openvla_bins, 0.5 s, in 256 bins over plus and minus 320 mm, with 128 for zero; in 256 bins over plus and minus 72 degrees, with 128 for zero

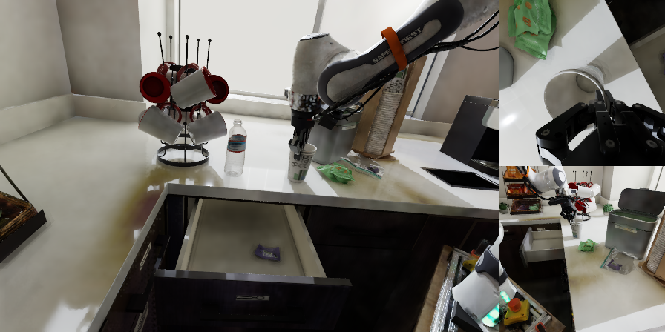R 157 -35 781, 2 79 61, -52 53 -67, 9. Camera 369, 12 -91 -41

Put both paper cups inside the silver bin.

133 111 127 128 128 128 24
